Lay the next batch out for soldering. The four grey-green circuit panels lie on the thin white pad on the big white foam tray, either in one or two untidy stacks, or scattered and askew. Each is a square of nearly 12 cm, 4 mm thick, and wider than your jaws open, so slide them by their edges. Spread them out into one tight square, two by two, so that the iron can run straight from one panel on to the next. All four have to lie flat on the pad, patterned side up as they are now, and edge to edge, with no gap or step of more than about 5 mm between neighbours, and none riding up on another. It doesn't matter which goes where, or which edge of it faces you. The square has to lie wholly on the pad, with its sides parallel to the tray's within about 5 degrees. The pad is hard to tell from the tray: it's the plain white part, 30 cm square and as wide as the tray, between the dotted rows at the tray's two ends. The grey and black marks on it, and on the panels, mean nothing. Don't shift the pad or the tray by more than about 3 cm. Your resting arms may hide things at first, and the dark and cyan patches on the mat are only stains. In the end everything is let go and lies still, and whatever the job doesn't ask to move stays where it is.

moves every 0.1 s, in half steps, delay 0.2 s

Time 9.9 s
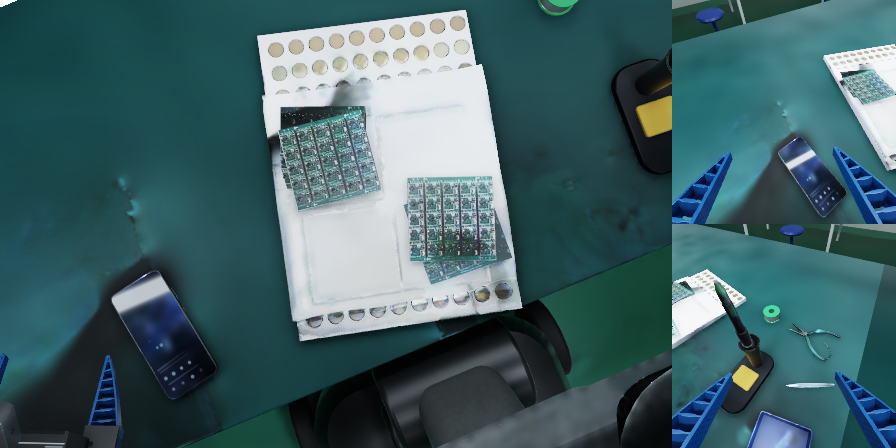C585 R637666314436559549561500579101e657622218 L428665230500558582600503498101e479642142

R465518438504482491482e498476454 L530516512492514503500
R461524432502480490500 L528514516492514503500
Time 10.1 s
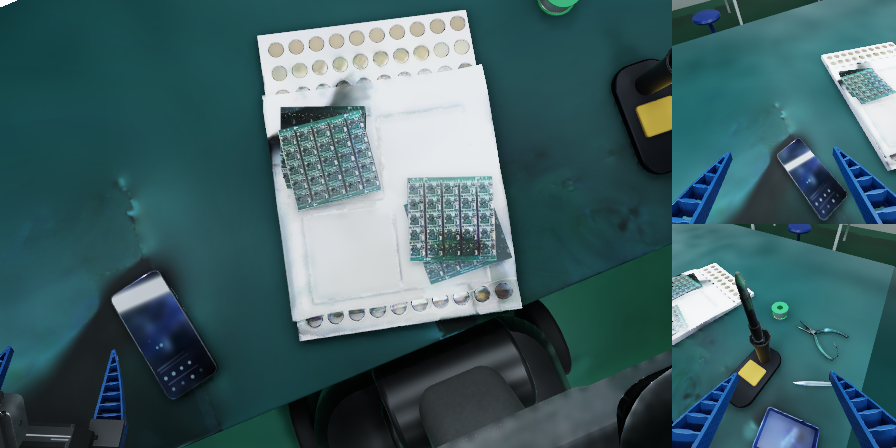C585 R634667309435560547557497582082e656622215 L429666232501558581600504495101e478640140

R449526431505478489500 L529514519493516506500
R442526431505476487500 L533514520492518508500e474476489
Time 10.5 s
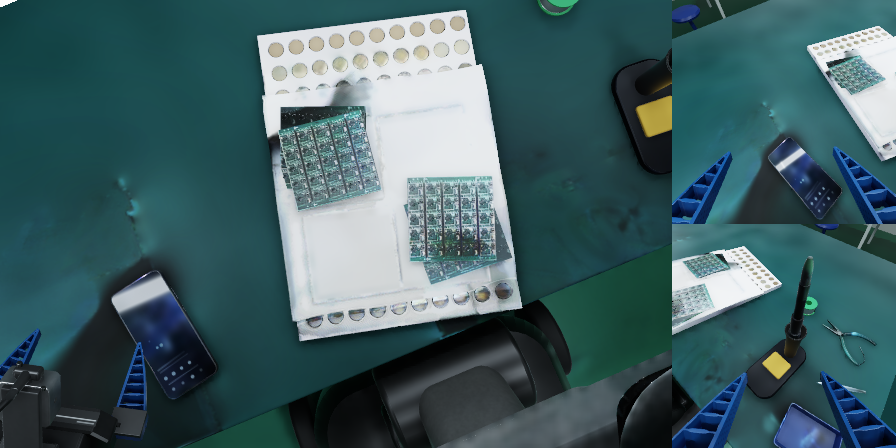C585 R625672296434563540543489590072e654619206 L435669235507562578599507485101e475637139

R414534441505464483500 L536518522488522508500
R407532448508462482500 L538516524488524508500
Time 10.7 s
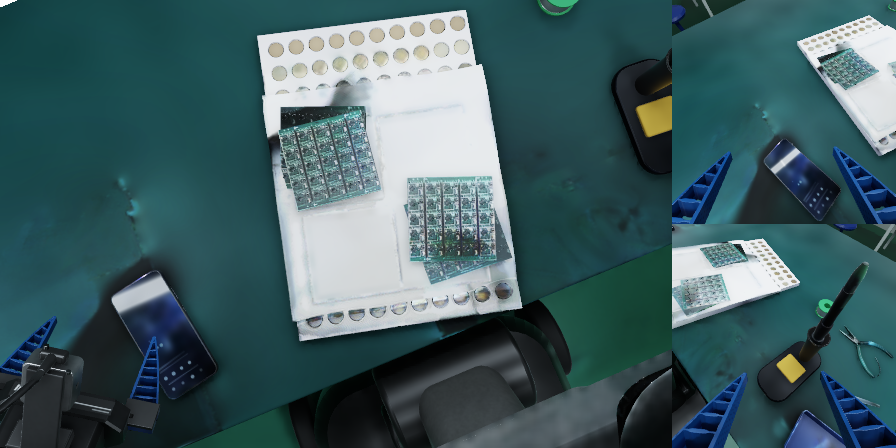C585 R618674290433566535533484593072e653618202 L438671237511566575597509478101e472634138

R398532460510458480500 L539516527487528510500e444478514
R393532464510456480500 L541518528486530512500e438472518
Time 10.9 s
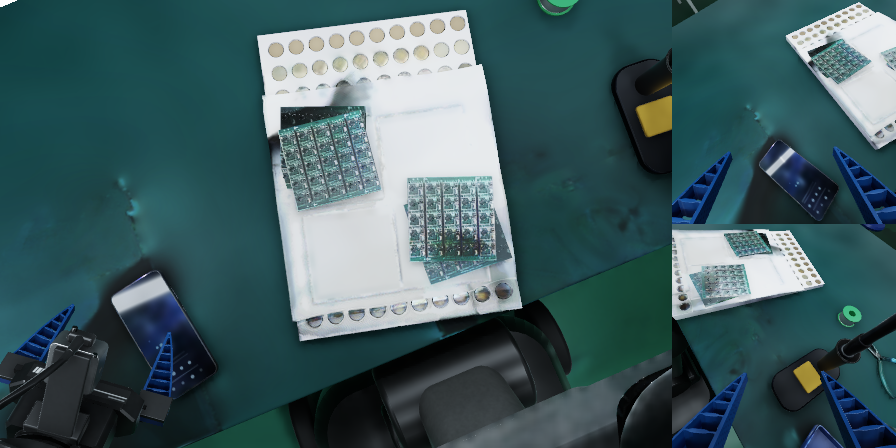C585 R609678285434570528519480596072e653617201 L442672239515569571595511470101e468633139

R388530473511452479500 L539518525486532512500
R384530478512448477500 L539518525486532512500
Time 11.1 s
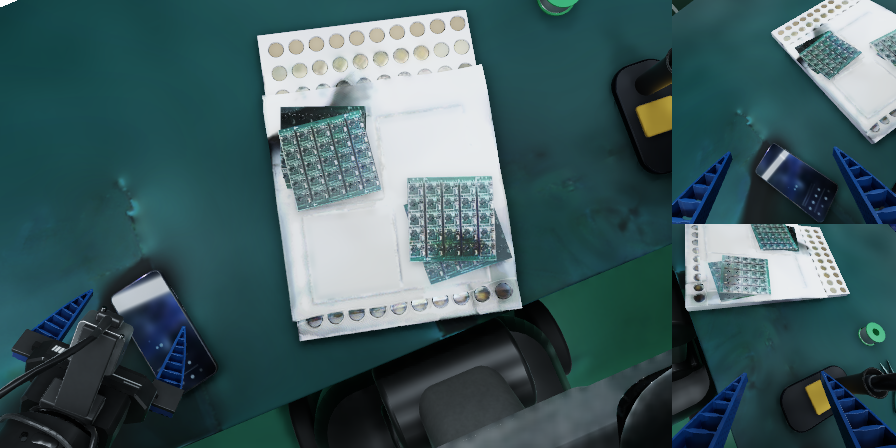C585 R599682281437575520503476597072e654618202 L446674242519573566591513460101e462631141

R382528481514446478500 L539518525486534514500
R384526482514444478500 L541516526484536513500e424462553
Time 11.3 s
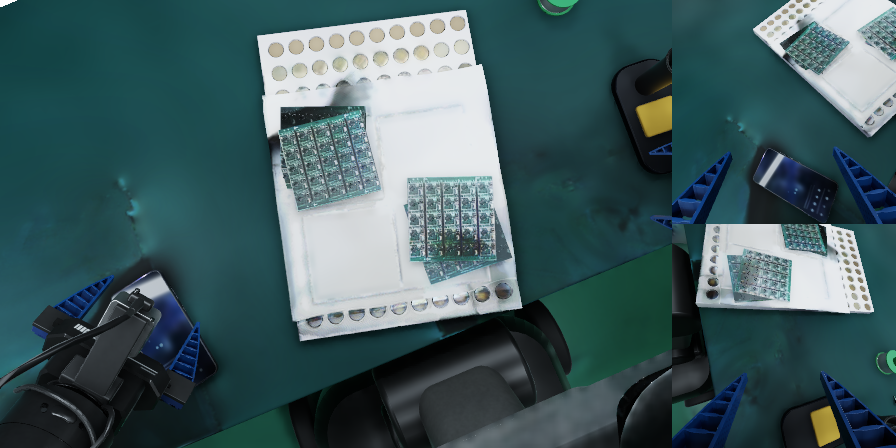C585 R589686278441580513485473595072e655619209 L450676245523577560585514449101e456629144

R385524480514442478500 L539516525484536513500e420454562
R387524479516442476500 L535518521483536515500
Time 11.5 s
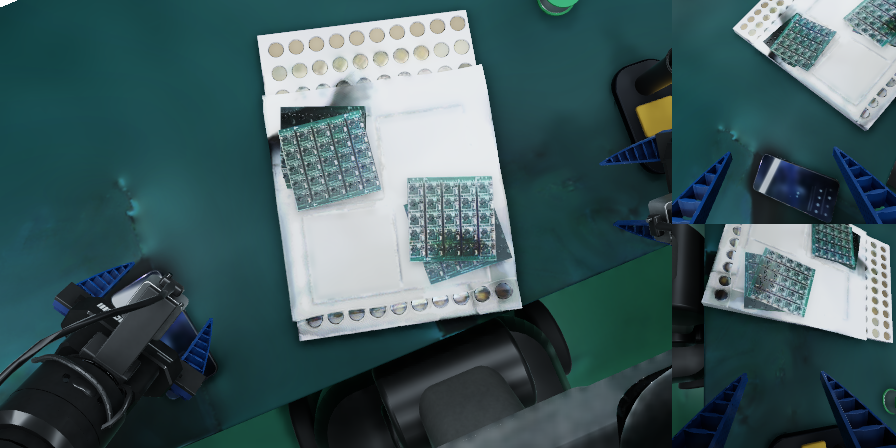C585 R578689276447584506465472590072e656624221 L454678247526581553578515439101e450627149

R393522471516442476500 L534518523483536515500
R393520464514440476500e393554653 L533516525483536515500
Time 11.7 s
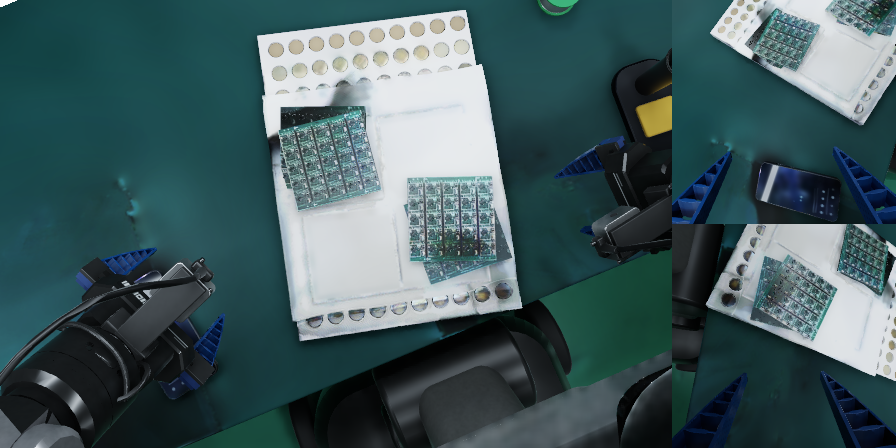C585 R567693274455589500446473580072e652631236 L458680249528585544568514428101e442623156

R406518455514442476500e386518660 L529516523485536515500e451466592
R423518451517442475500 L528514522486534514500e459466593
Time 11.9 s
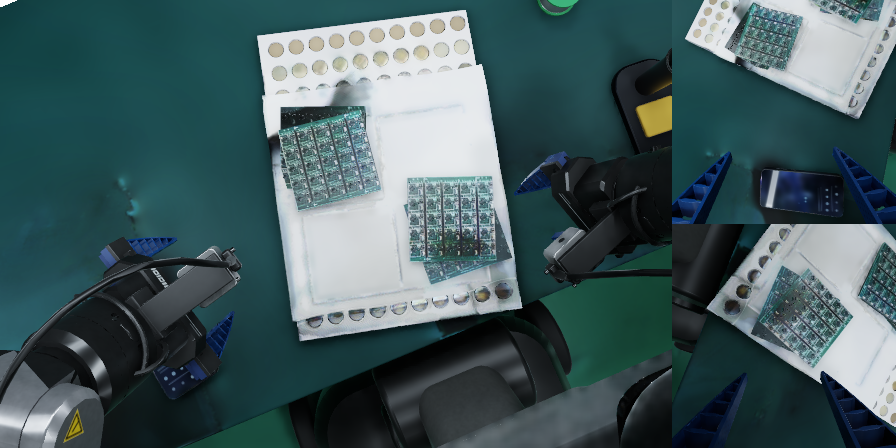C585 R557695270464593496429475566072e643637250 L461682251529589535558513419101e437622164

R439516444516446476500 L525516517484532513500
R451514447516446476500 L527514518486532514500
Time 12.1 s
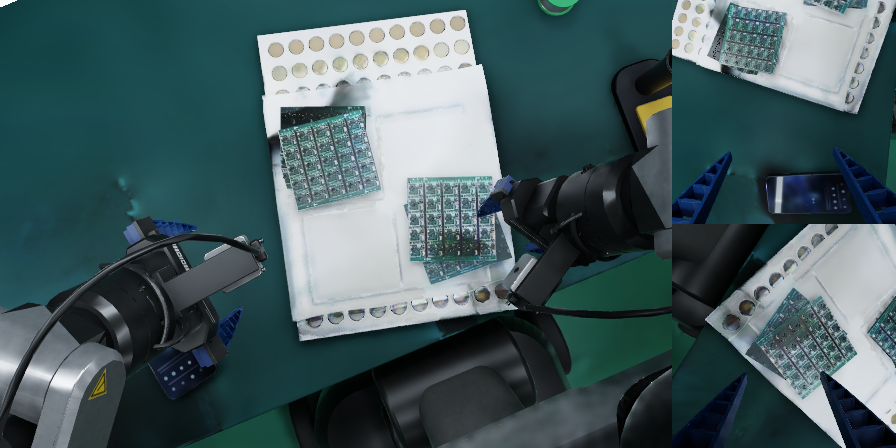C585 R549698264473596493416480550072e631639266 L464683253528592526547511412101e433619173

R463512448514450478500e339438596 L525512519489530511500e494496582
R470510453515454480500 L521510517489528511500e495486576
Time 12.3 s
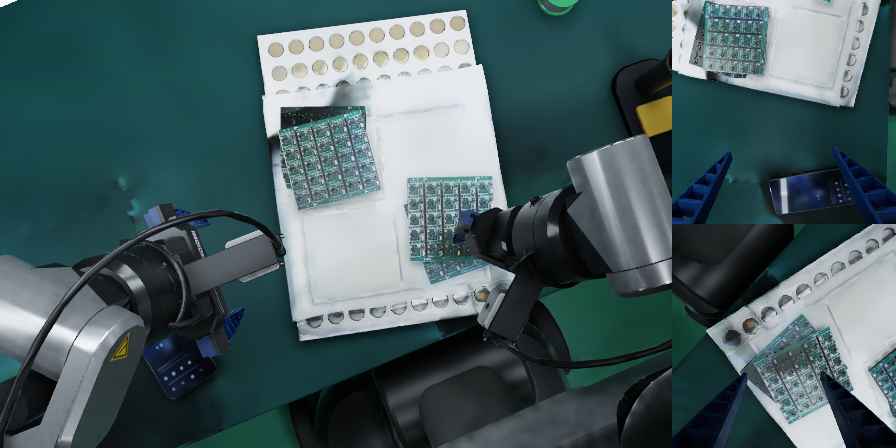C585 R543700258483598493407486533072e617635280 L467685255526595517536507407101e431619182

R478508458513462484500 L514510514489524511500
R484506461511468485500e378460512 L516510513491520507500
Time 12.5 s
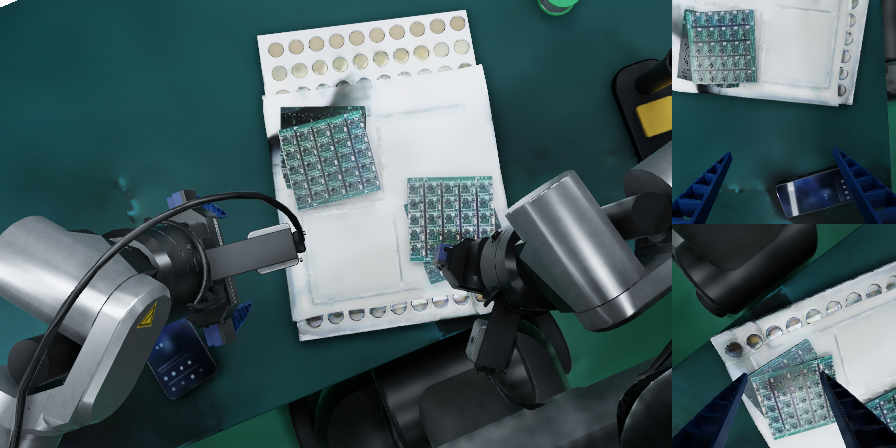C585 R540701252491600495402492517072e602630288 L469687256524596511526504404101e430619190

R491502481506482490500e428470507 L508506508494510504500e500490532
R494500500503492497500 L503502503e495484513
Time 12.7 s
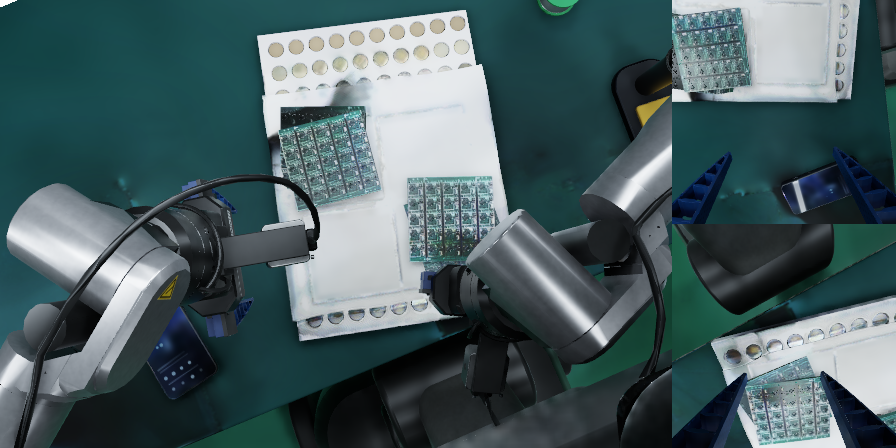C585 R538702247498600498400498504072e589627290 L471688257521598505518501402101e431619196

hold
hold
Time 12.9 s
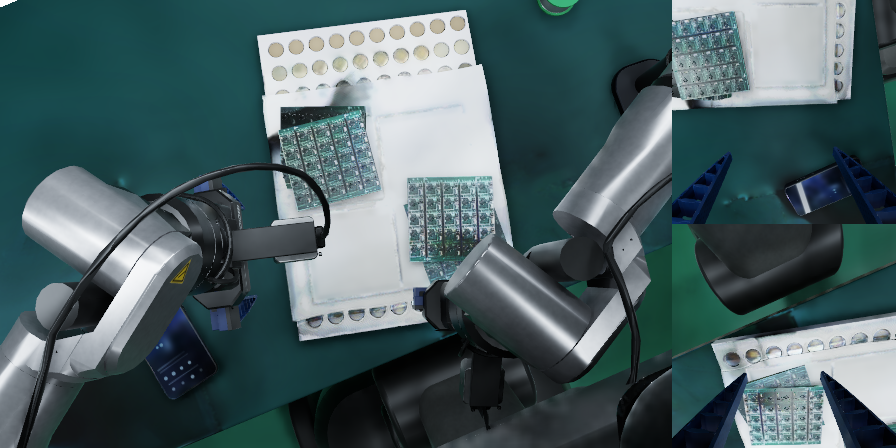C585 R537702245500600500400500499072e582624291 L472688258521598503515500401101e431618199

hold
hold
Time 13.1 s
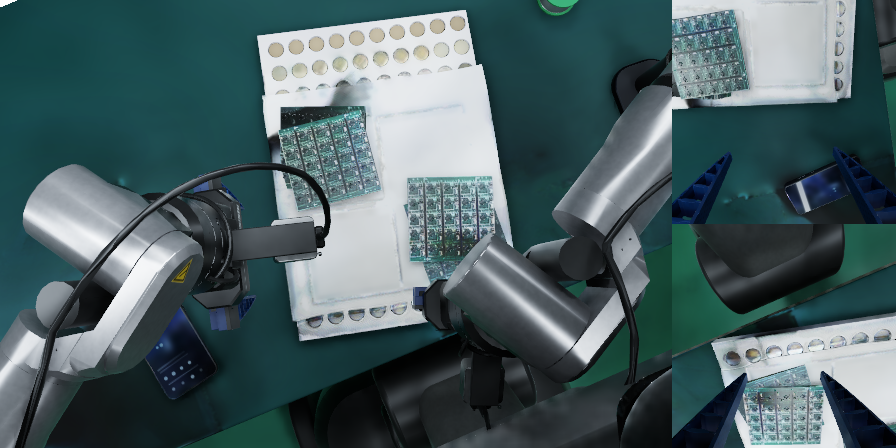C585 R537702246500600500400500498072e582624291 L471688258520598503515500401101e431617199

R501514507
R502528510
R505542513e498490506
R506550511500502500500e493486506
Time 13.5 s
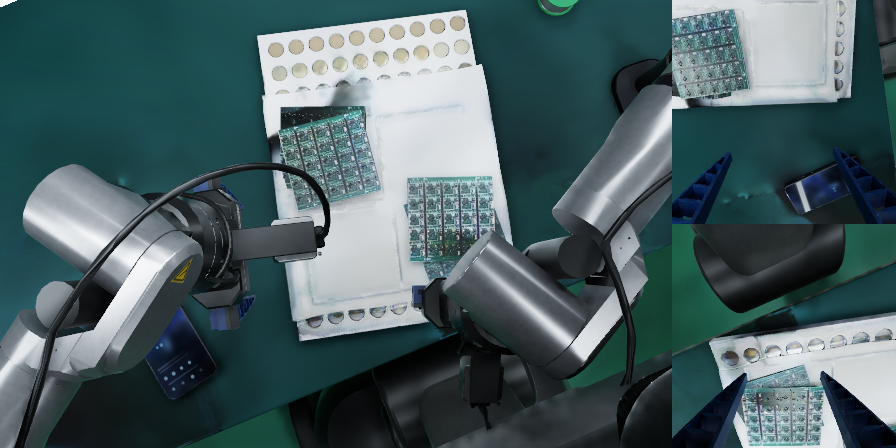C585 R537704246500600500400500498072e583624291 L471688258520598503515500401101e431617199

R505542515
R504532506
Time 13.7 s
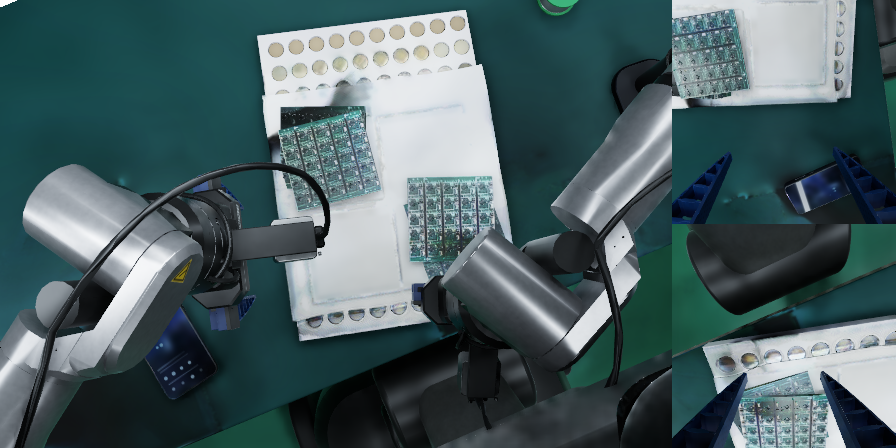C585 R537708247500600499400500498072e583624291 L471688258520598503515500401101e430617199

R501518498e485492500
R502510496e481484503
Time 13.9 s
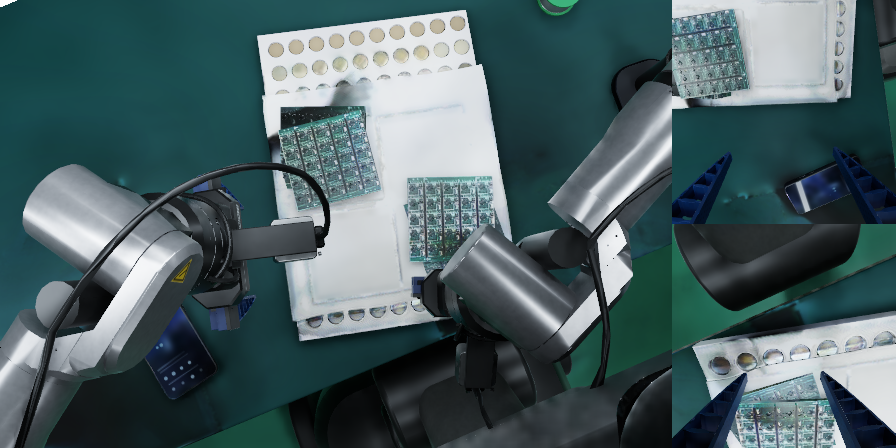C585 R538712249500600500400500499072e582623291 L471688258520598503515500401101e430617199

R498502504
hold
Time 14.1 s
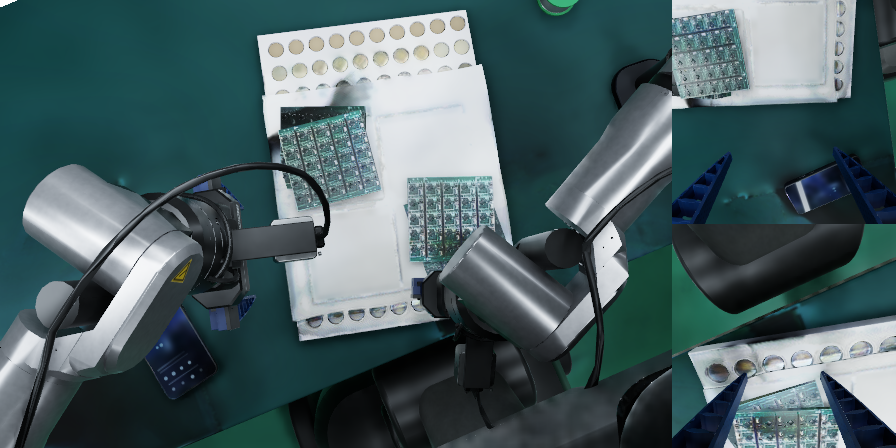C585 R538714248500600500400500499072e582623291 L471688258520598503515500401101e430617199

hold
hold
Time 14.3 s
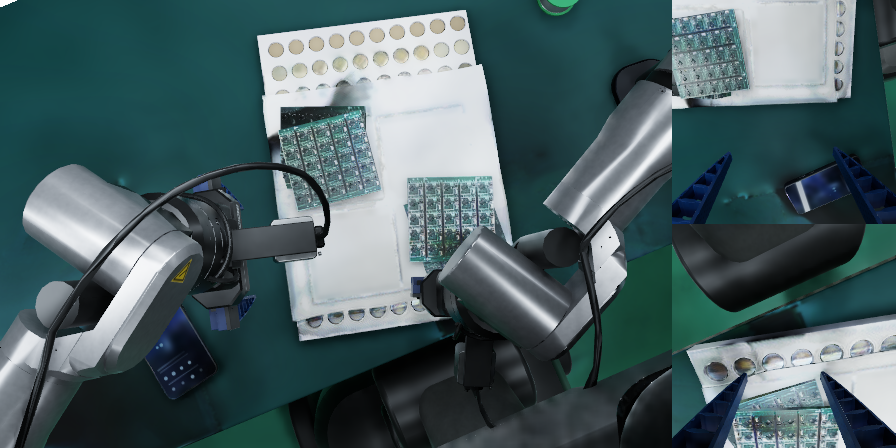C585 R538714249500600500400500499072e581622292 L471688258520598503515500401101e430617199

hold
R501502498
R500504500
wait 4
R500494500
R500484500
R500488506 Le490472502
R497496512 Le490464504
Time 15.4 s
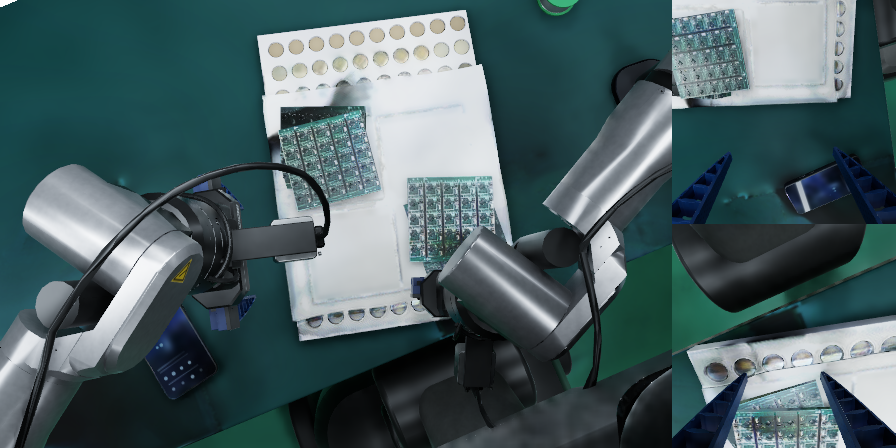C585 R538714248500600500400500499072e581621292 L471688258520598503515500401101e430617199

R499500517e497482507 L496498498
R498500521e499478508
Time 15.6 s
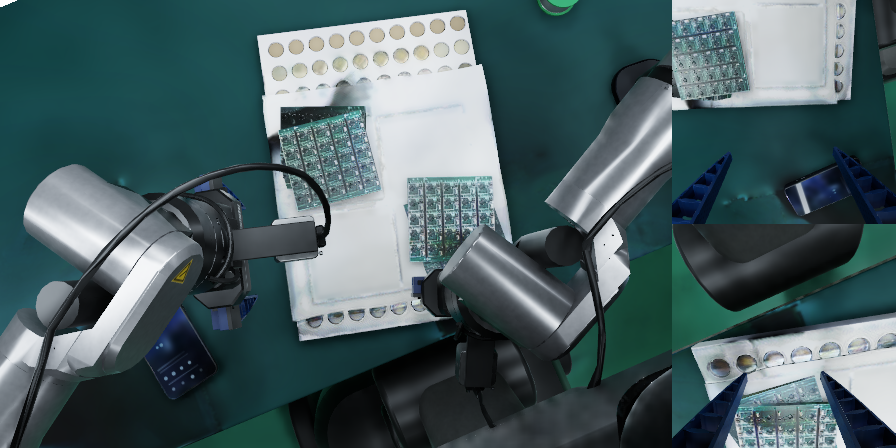C585 R538713249500600500400500499072e581620292 L472688258521598503515500401101e430615200

R499500528
R502500527 Le491460507
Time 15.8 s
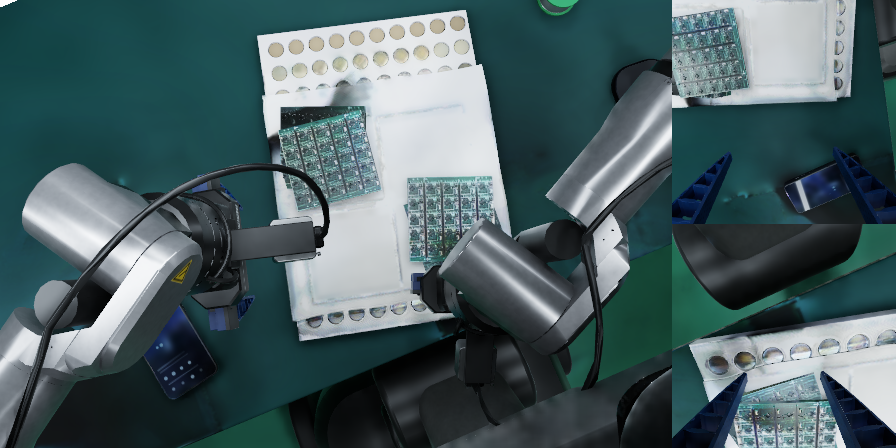C585 R538713250500600499400500499072e581619293 L471688258520598503515500401101e429614200

R502500527502498501500 Le490454509
R501500529502496501500 L494498498
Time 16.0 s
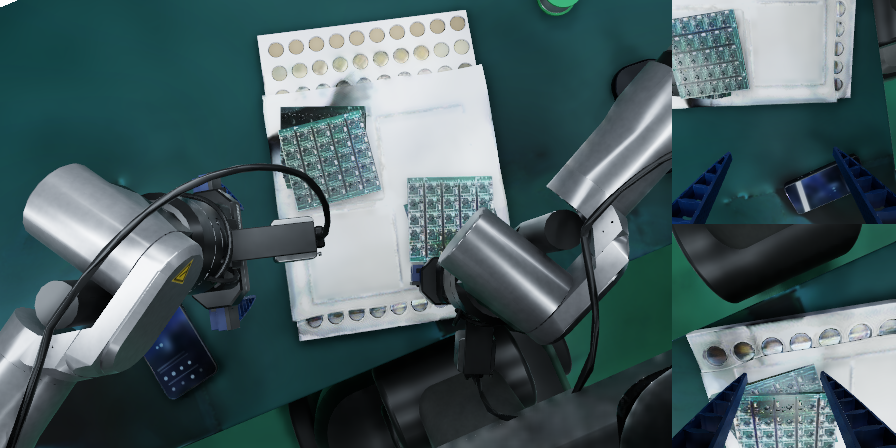C585 R538713253500600500400500499072e581617294 L472688258521598503515500401101e429613200

R505500530500490500500 L500500500
R507500529500484500500
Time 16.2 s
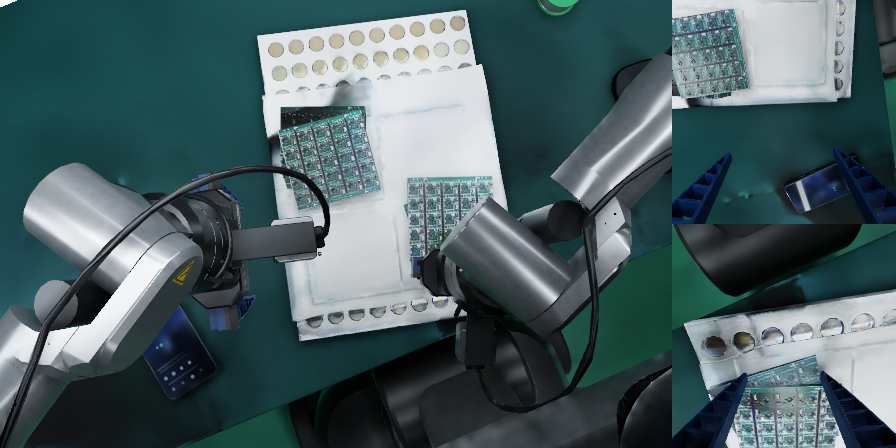C585 R538713255500600500400500497072e583616294 L471688258520598503515500401101e428609201

R507500531503486499500 Le495470507
R505500530501488498500 Le493466506
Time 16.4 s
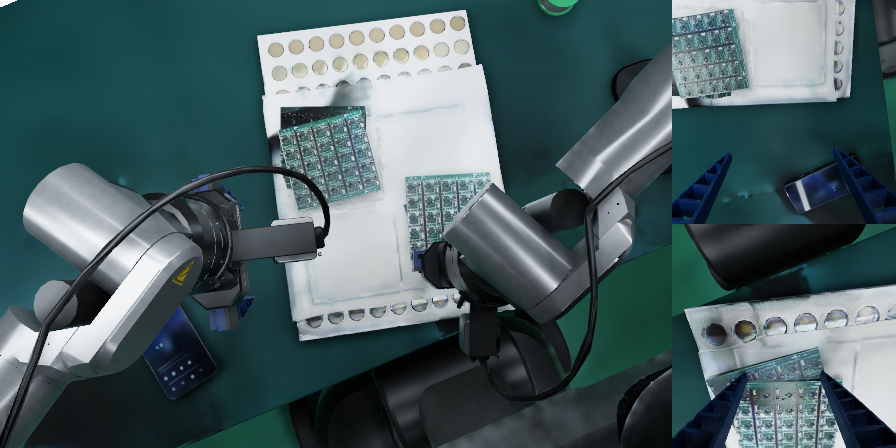C585 R538713258500600500400500492072e584615295 L471688258520598503515500401101e428609201

R500498530e523504501
R497498533e526508500
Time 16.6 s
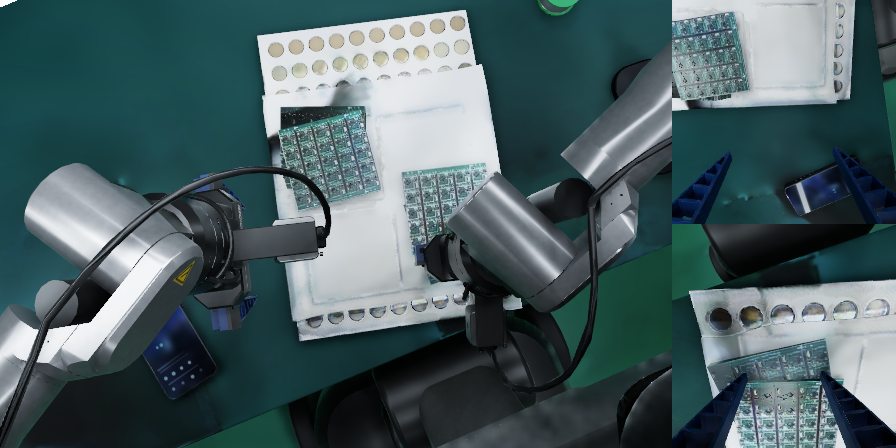C585 R539713260500600500401500487072e585613296 L472688258521598503515500401101e428607202

R496500526
R497500527
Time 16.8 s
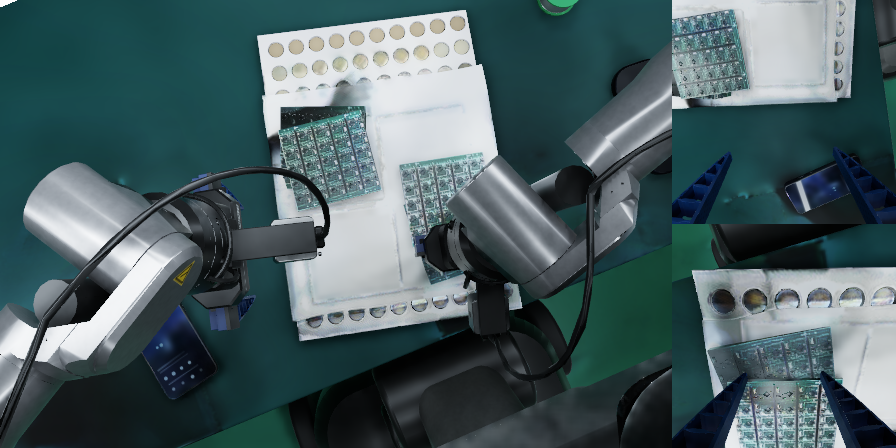C585 R539712264500600500401500485072e587613296 L471688258520598503515500401101e428606202

R497500529
R496500531 Le497480503
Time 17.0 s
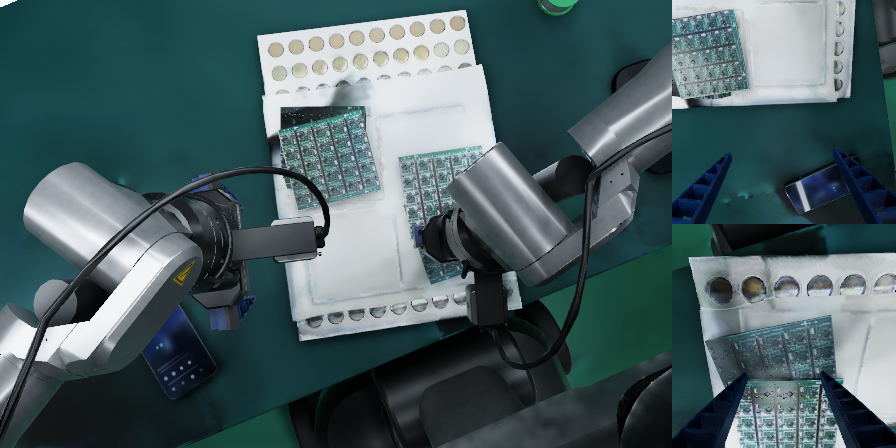C585 R538713266501600500401501485072e588613296 L471688258520598503515500401101e428606202

R494500530 Le498478504
R494498530
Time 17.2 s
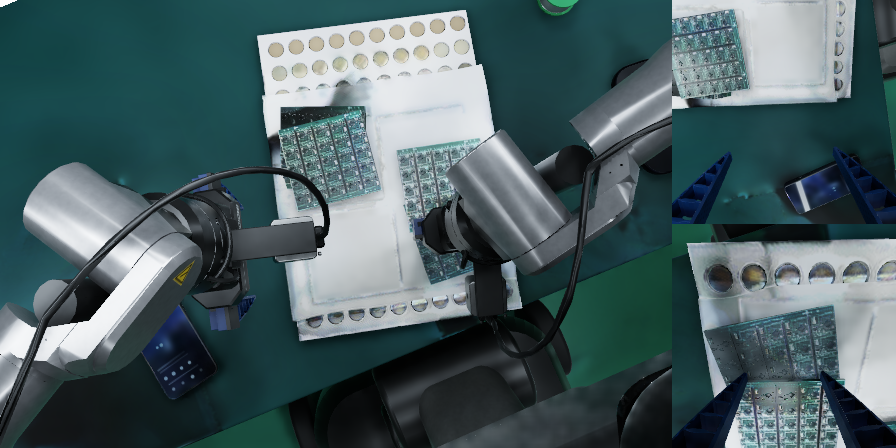C585 R538713268501600500401501485072e589612297 L471688258521598503515500401101e428605202

R496498531e513504499
R496498531e515504500
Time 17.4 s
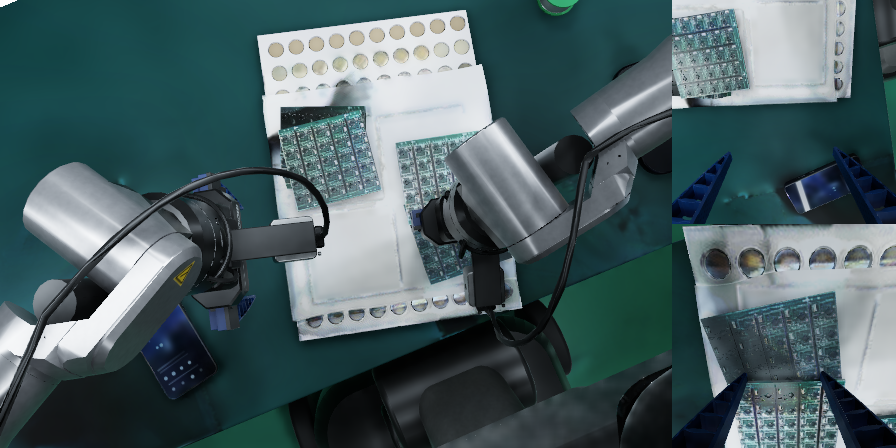C585 R538713271501600500401501485072e590612297 L471688258520598503515500401101e428603203

R497502527
R497500529
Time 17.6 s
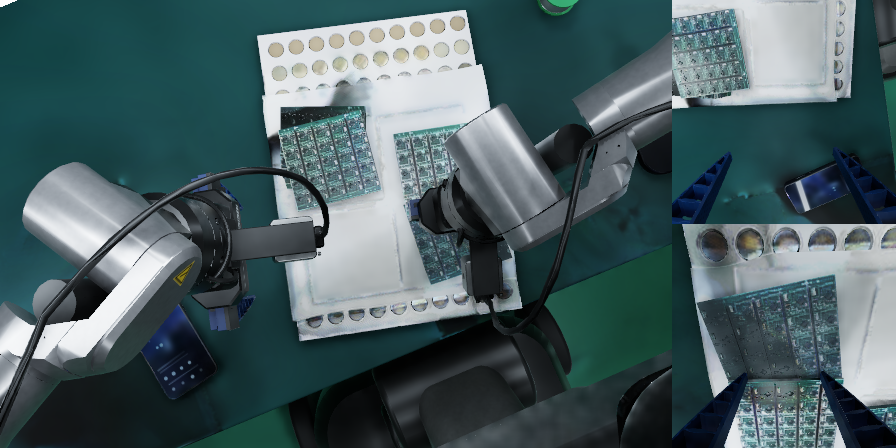C585 R537712274500600500401500485072e590612297 L471688258520598503515500401101e427603203

R497500529
R494498530
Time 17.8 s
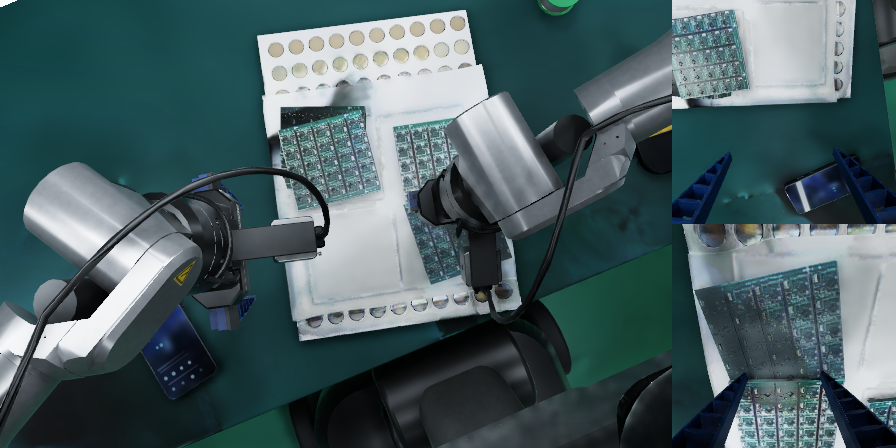C585 R537713277501600500401501485072e591612297 L471688258520598503515500401101e427603203

R495498528 Le499486502
R495498528 Le499486502
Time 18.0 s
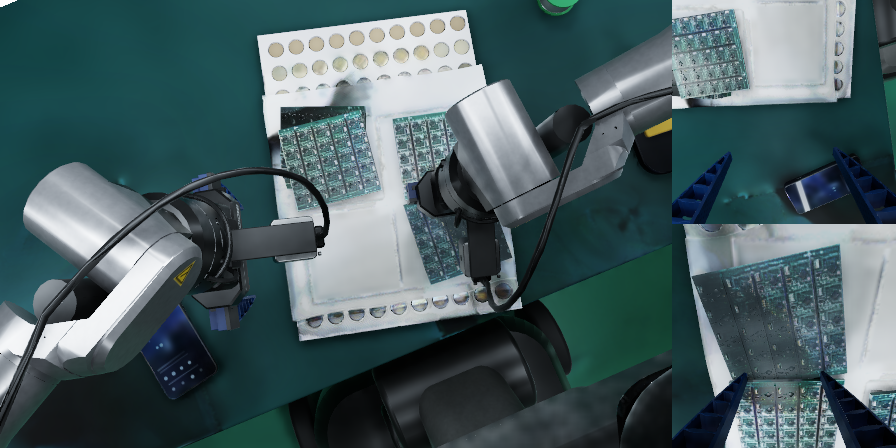C585 R537713279501600500401501485072e591611297 L471688258520598503515500401101e427602203

R496500524
R497500518
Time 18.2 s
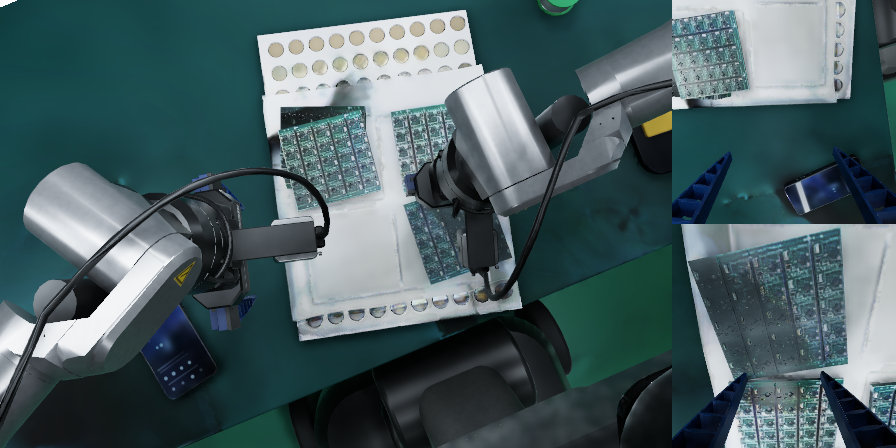C585 R536713282501600500401501485072e592611297 L471688258520598503515500401101e427602203

R498498510
R498498504
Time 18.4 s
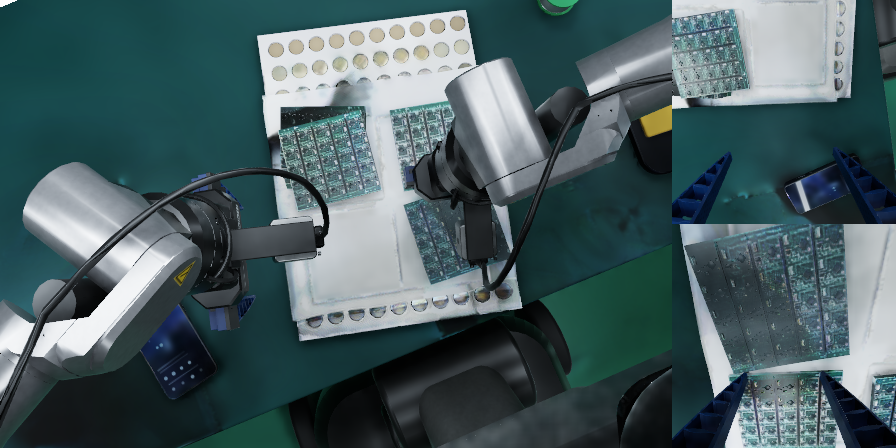C585 R536713284501600500401501485072e592611297 L471688258520598503515500401101e427601203

R500492500
R500486496
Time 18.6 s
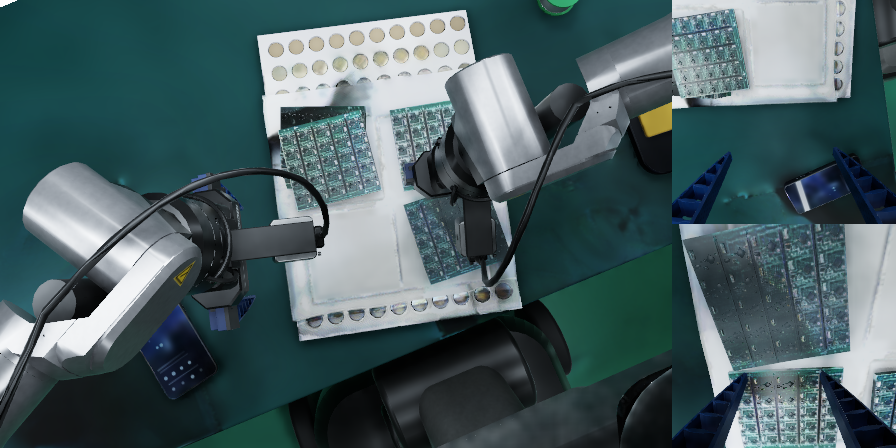C585 R536713285501600500401501485072e592611297 L471688258520598503515500401101e427601203

R508468490499512502500 L500500500500500500471
R517456485497524501500 L500500500500500500471
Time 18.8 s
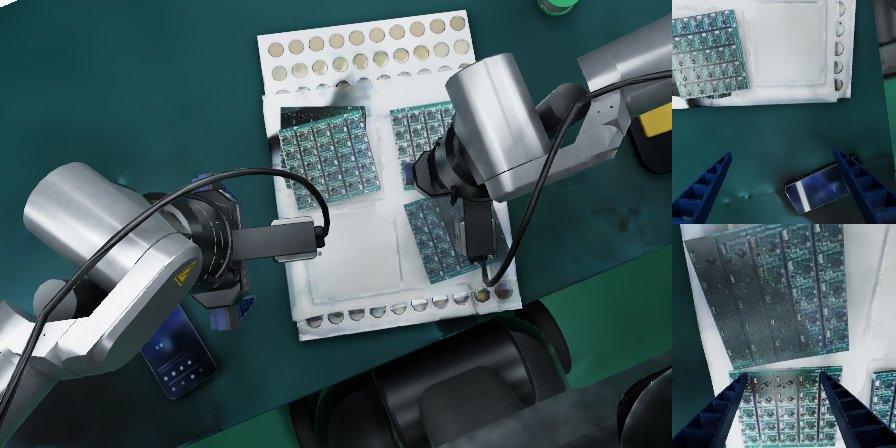C585 R536712284500600500401500485072e592610297 L471688258520598503515500401101e427601203

R527460487496538500500 L500500500500500500483
R530468491494546500500
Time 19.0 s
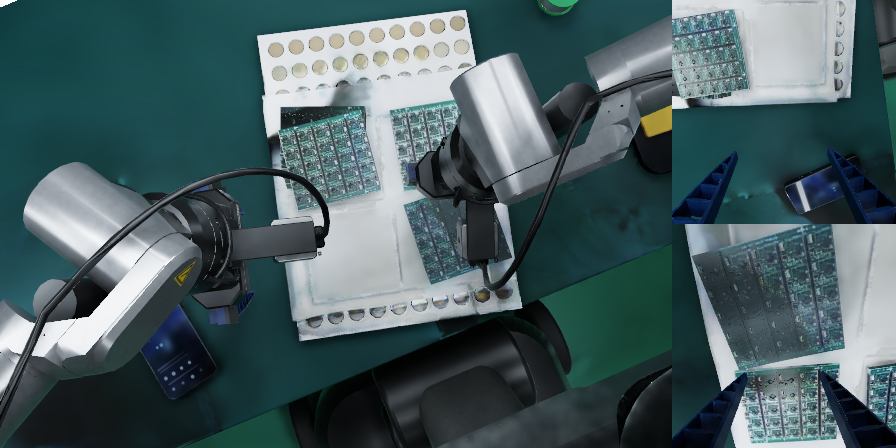C585 R537709283500600499400500492072e594609298 L471688258520598503515500401082e427601203

R540482488493554501500
R544494488492560503500e565512490
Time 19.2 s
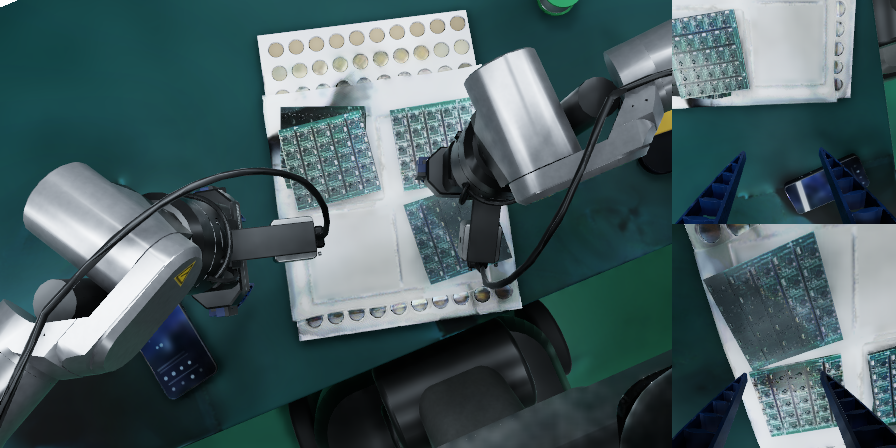C585 R540705282500600498400500507072e597607298 L471688258520598503515500401073e427601203

R548494483490564502500e575514486
R551488482490570502500 Le499488502
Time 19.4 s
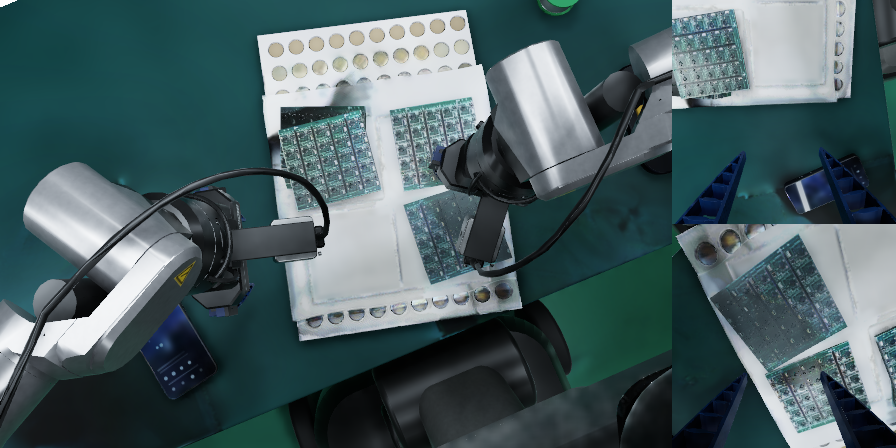C585 R543703281498600495404500528072e603606298 L471688258520598503515500401073e427601203

R551476482491570505500 Le499488502
R553468483492568508500
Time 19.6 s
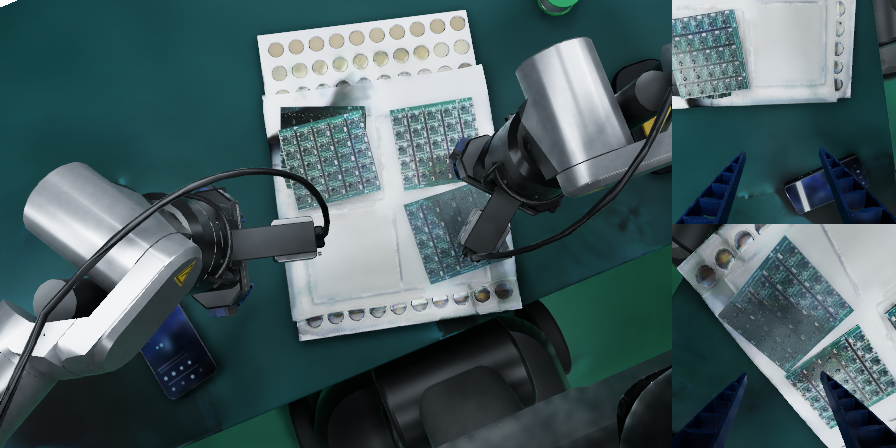C585 R548702279496600493414500551072e610607296 L471688258520598503515500401073e427601204

R549466486494566508500 L504504512501510503500
R547468485495564507500 L509508525501520503500
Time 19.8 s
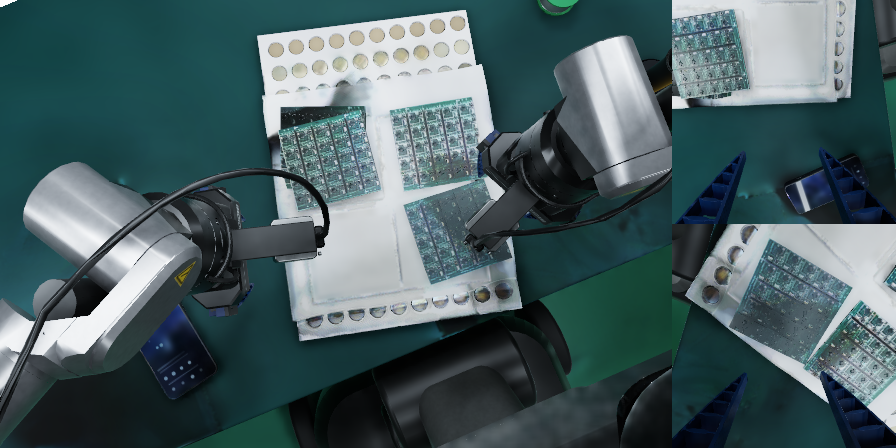C585 R553699278492599491430500572072e618606294 L471688258520598503515500401073e427600204

R528482490498536504500 L509504521499514502500
R510494496499508502500e520506489 L504502506
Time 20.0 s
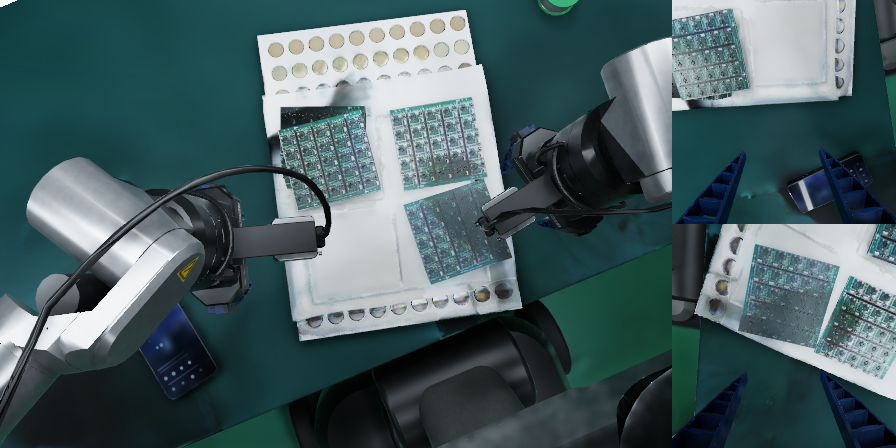C585 R558696276487599492450500587072e626603292 L472688260519598502510500401073e428601205

Re507510494
hold
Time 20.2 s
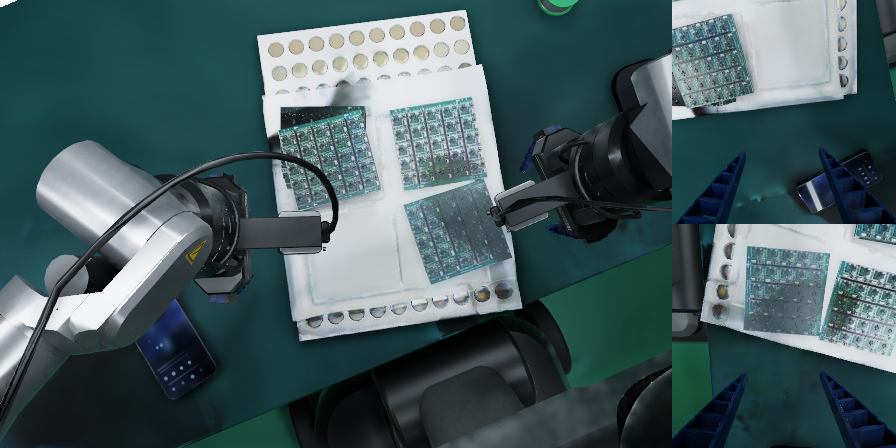C585 R560694276485599493458500591072e630602290 L472689261519598501507500400073e429602208

hold
hold
